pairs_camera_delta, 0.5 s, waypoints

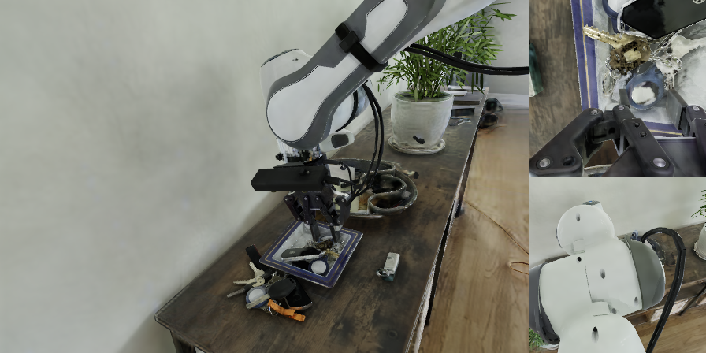R 121 116 653, 28 91 32, -78 2 63, 41. Camera 427, -8 -89 -45

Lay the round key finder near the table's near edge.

position x=+1 y=+1 z=-2 rotation rx=-0.3 ry=+0.1 rz=+0.1 grip=-40
